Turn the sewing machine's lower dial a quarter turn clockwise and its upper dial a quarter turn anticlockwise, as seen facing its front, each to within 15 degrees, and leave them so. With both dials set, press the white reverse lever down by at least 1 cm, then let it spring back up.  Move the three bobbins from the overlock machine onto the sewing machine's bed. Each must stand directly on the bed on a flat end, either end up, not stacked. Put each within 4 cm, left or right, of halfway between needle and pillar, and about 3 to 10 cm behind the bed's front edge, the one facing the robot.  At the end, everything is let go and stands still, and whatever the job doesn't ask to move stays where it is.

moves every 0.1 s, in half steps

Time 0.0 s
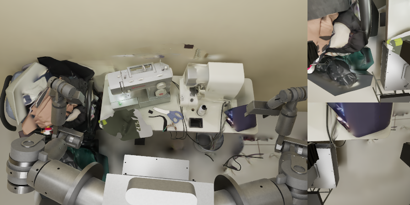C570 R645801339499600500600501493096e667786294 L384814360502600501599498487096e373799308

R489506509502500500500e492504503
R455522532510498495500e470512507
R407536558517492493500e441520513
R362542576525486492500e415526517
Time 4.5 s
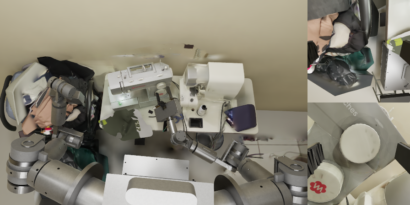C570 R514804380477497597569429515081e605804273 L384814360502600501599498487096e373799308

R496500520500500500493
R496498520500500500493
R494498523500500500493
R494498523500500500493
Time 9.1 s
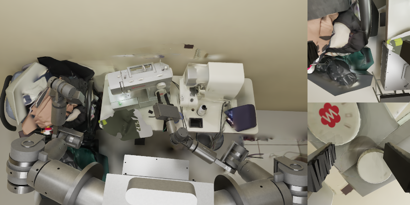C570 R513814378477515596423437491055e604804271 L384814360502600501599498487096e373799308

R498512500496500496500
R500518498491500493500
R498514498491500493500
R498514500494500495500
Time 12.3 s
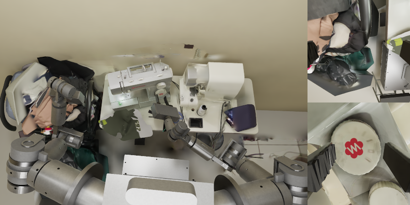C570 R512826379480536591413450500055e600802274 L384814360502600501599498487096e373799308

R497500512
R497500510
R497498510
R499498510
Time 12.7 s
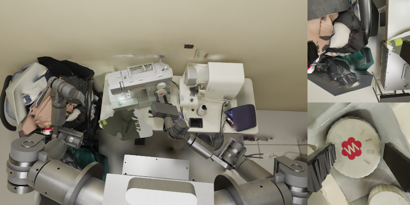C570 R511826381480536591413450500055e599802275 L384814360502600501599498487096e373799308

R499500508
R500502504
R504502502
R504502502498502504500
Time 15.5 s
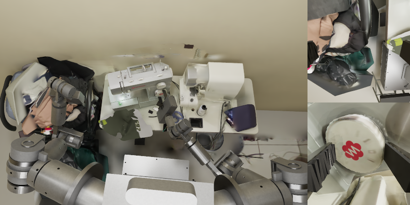C570 R514825382481535592542419540055e590802260 L384814360502600501599498487096e373799308

R500502502493512531500
R502502502493512531500e500500500
R502504500492512529500e502500502
R500502502494510529500
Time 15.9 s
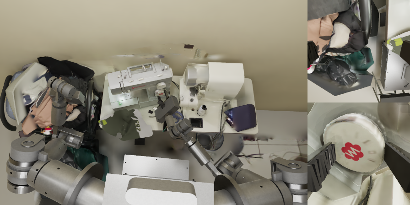C570 R514826383481536591564434539055e589802259 L384814360502600501599498487096e373799308

R500502502494510529500
R500504500495506514500
hold
hold
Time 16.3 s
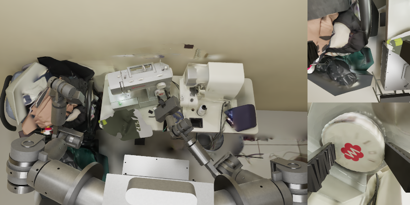C570 R515826383481536591571441538055e589802258 L384814360502600501599498487096e373799308

hold
R504496500
R510492499
R509490491
R505486484
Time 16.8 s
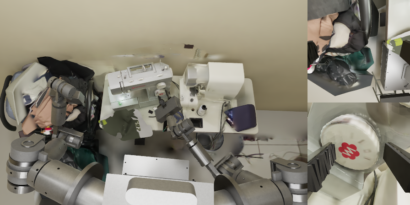C570 R516824382480536591571441539055e590802257 L384814360502600501599498487096e373799308

R502486482
R502488482
R502488482e514506497
R502486482e514506499
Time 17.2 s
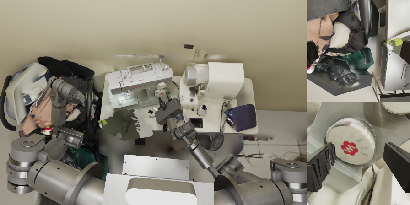C570 R516821377480536591571441539055e591803255 L384814360502600501599498487096e373799308

R503484484
R500488482
R502488482
R502486482
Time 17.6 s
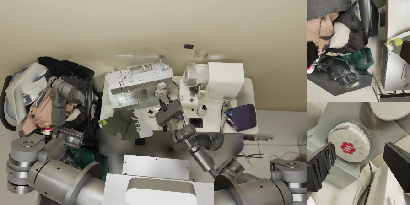C570 R517818374480536591571441539055e592804252 L384814360502600501599498487096e373799308

R501492490
hold
hold
hold
R494498499500500502500e498500500
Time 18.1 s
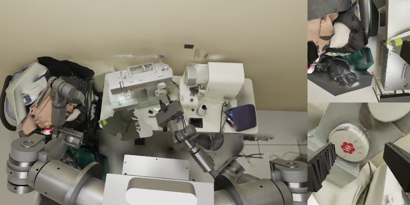C570 R517817373480536591571442539055e592804252 L384814360502600501599498487096e373799308

R478494500503500508500e492498505
R458486502503498516500e489494509
R442478501504496522500e483492515
R428474500504496526500e480490520
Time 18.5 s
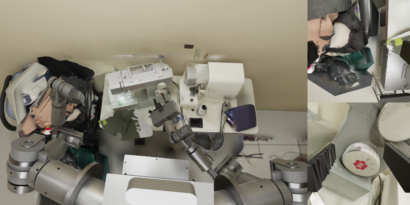C570 R506814373474531592578451539055e589803254 L384814360502600501599498487096e373799308

R415470497505494530500e474486522
R407466494503492532500e474486524
R405466490501490534500e472484526
R405464488503488534500e474484524
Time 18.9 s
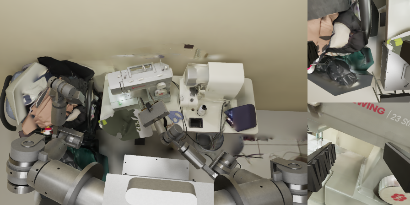C570 R486807371461521590586472543055e583799259 L384814360502600501599498487096e373799308

R408468484501486532500e474482524
R412470479499486530500e474482522
R420472481496488526500e476482522
R430476482496488522500e480484520
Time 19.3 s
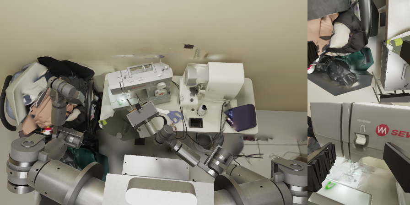C570 R467801367449512585585492552055e578796264 L384814360502600501599498487096e373799308

R444482483498488518500e483488513
R461488487499492512500e489492509
R479494494499496506500e493494507
R492496497e498498502
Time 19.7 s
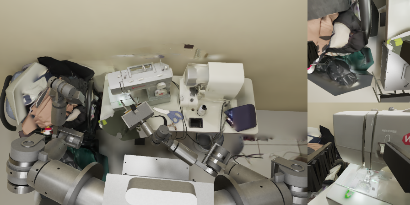C570 R460798364443509582582500557055e576794266 L384814360502600501599498487096e373799308

hold
hold
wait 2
R499500510
R496500518
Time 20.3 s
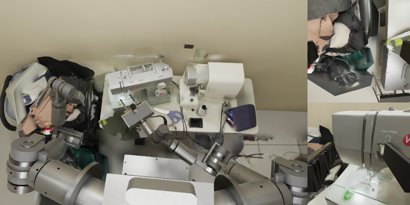C570 R460799366443509582582499557055e576793267 L384814360502600501599498487096e373799308

R497498512
R497498512
R495500516e503492530
R497498514e505492532
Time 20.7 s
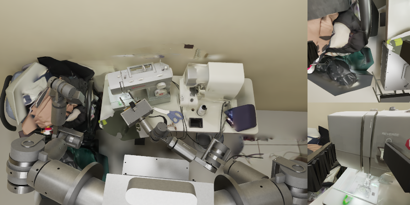C570 R459798369443509582582500557055e575792271 L384814360502600501599498487096e373799308

R497498514
R497500514
R497498512
R499498510
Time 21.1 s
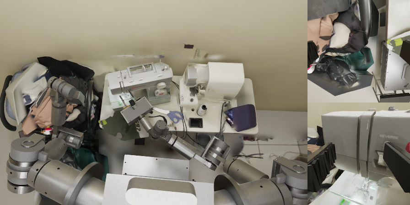C570 R458798372443509582582499557055e575790274 L384814360502600501599498487096e373799308

R499502506
R498508502e506498518
R500508500e508498519
R500506502
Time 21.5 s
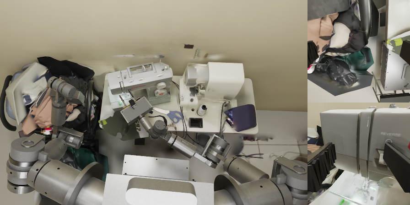C570 R458799372443509582582500557055e575790277 L384814360502600501599498487096e373799308

R500506502
R500506502
R500504502
R500504500
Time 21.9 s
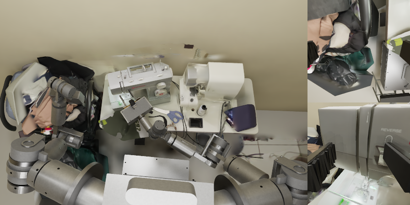C570 R458800372443509582582499557055e575790277 L384814360502600501599498487096e373799308

R500504500
R500504500e505498516
R500506500e507498515
R500504500
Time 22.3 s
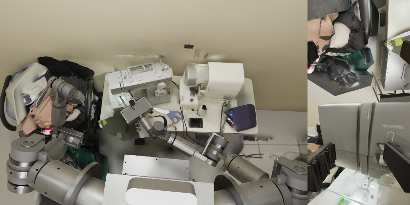C570 R458801372443509582582500557055e576789279 L384814360502600501599498487096e373799308

R502504500
R500506500
R500506500
R500504500
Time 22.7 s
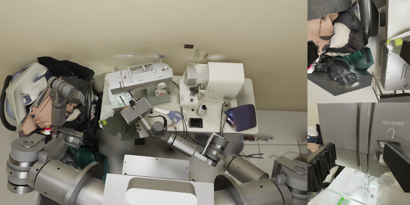C570 R458802372443509582582499557054e576789279 L384814360502600501599498487096e373799308

R500506500
R500504500
hold
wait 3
R502490502
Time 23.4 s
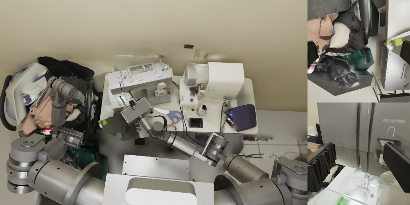C570 R458802372443508582582499557054e576789279 L384814360502600501599498487096e373799308

R502480502
R502478498500500500493
R503478494500500500493
R505482488
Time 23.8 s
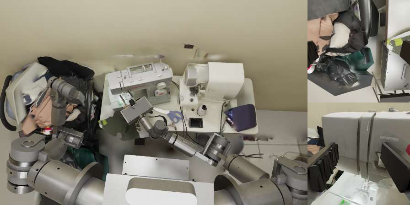C570 R458797371443509582582499557048e577790279 L384814360502600501599498487096e373799308

R507484483
R508486481
R509486483e514508505
R507486483e514506505
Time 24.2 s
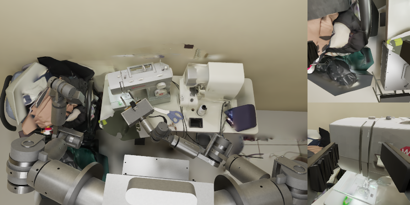C570 R460794367443509582582500557048e580792278 L384814360502600501599498487096e373799308

R506484481
R506486481
R507488483
R505494490
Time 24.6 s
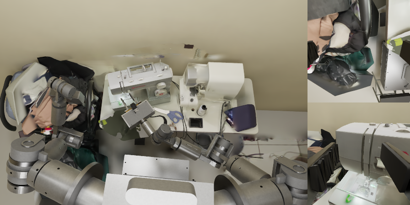C570 R461791363443509582582499557048e581793277 L384814360502600501599498487096e373799308

hold
hold
hold
R531508511494508501500e507508489
R617536536482528500500e531528465
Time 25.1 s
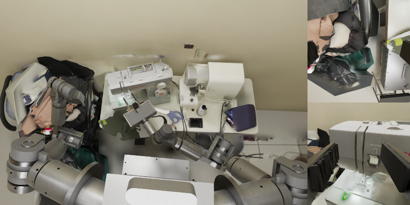C570 R469793366448512585586502552048e584796273 L384814360502600501599498487096e373799308

R719574554467550495500e561548437
R795606545457560488500e577554417
R820616515455558486500e585548409
R784602486461548485500e576536421
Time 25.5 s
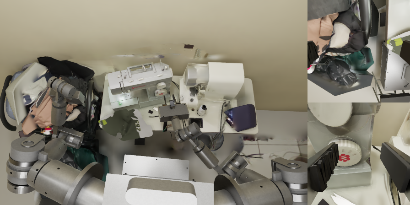C570 R531814372490543590599502510048e599805258 L384814360502600501599498487096e373799308

R681562479475530490500e548518450
R567520490492512497500e517506483
R510502497
hold
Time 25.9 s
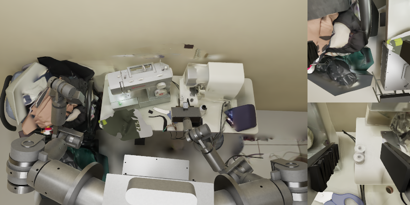C570 R547820370499550587600500501048e604807253 L384814360502600501599498487096e373799308

hold
hold
R499508506500500500481
R499518514500500500481
R499520516500500500494
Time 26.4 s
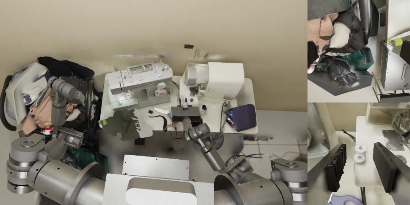C570 R547822372499550587600500501030e604807254 L384814360502600501599498487096e373799308

R501518516
R501518516
R499520516
R499520514
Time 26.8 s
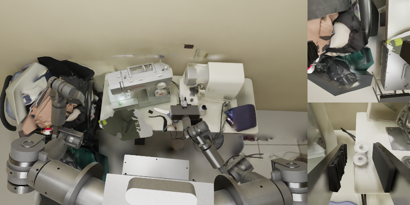C570 R547826376499550587600500501029e605807256 L384814360502600501599498487096e373799308

R501520512
R501516508
R500512504
R500506500
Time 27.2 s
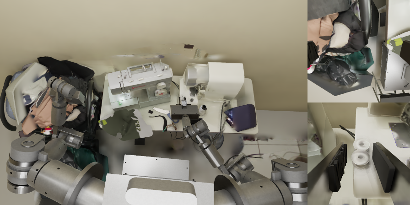C570 R547830377499550587600500501029e605807257 L384814360502600501599498487096e373799308

hold
R500500500500500500484
R500500500500500500484
hold
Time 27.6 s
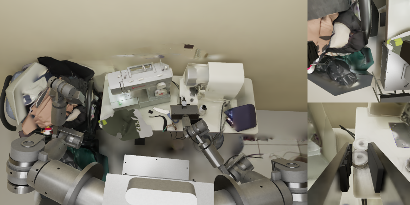C570 R547830377499550587600500501017e605807257 L384814360502600501599498487096e373799308

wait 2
R500500500500500500507
R500488500
R500478498
R499478492
